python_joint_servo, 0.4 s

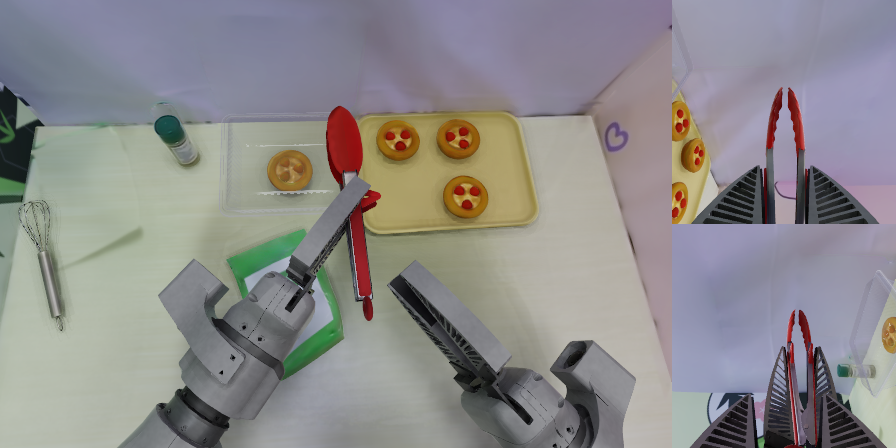R joints -112 -1 11 -142 107 -43 -13, 419 -42 233, 79 61 1, 1 0 -100, 53. L joints 93 0 -4 -127 -103 39 18, 517 5 216, 79 -62 0, 0 0 100, 36. Camera 361 58 625, 30 -7 -95, -6 -100 6
right.servo_j([-1.960, -0.024, 0.191, -2.471, 1.874, -0.742, -0.224])
right.gripper.move(0.053)
left.servo_j([1.625, -0.002, -0.063, -2.219, -1.798, 0.685, 0.318])
left.gripper.move(0.036)

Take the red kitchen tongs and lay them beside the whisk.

right.servo_j([-2.005, -0.047, 0.263, -2.579, 2.014, -0.734, -0.325])
right.gripper.move(0.054)
left.gripper.move(0.000)
